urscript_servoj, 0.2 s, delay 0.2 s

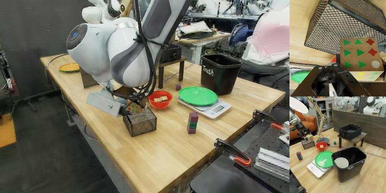R joints 54 35 -16 -112 -30 127 135, 493 251 89, 16 -56 -81, 96 27 1, 56. Camera 29 567 434, 69 -53 -49, -61 -79 -2
servoj([0.9393, 0.6180, -0.2747, -1.9627, -0.5177, 2.2213, 2.3530])
rq_move(91)

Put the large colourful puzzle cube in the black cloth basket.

servoj([0.9377, 0.6181, -0.2722, -1.9589, -0.5150, 2.2105, 2.3460])
rq_move(207)
